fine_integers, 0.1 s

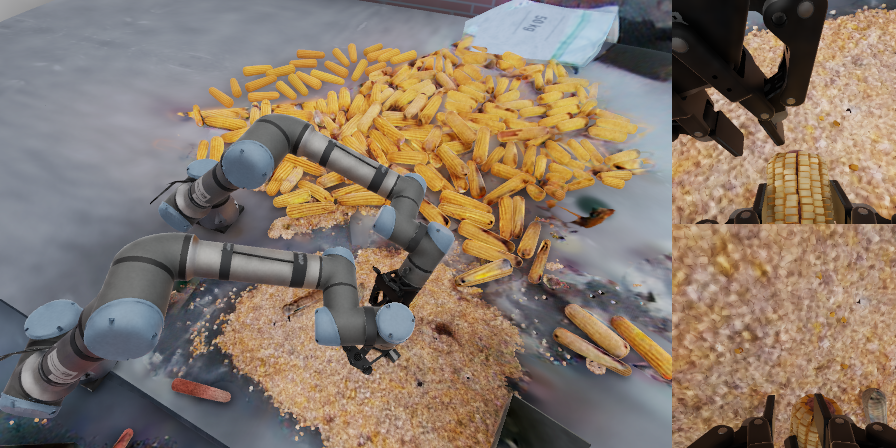R 710 9 106, -20 28 -94, -88 36 30, 33. L 704 67 95, -28 -50 -82, -88 48 1, 50. Camera 833 -496 1114, -28 62 -73, 91 41 0
70989,929,10559,16813,-25803,-5533,3335,70359,6727,9483,13190,-22166,4069,4977

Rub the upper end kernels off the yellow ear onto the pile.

70701,1133,10601,16462,-25420,-6467,3314,70362,6730,9464,13190,-22161,4063,943
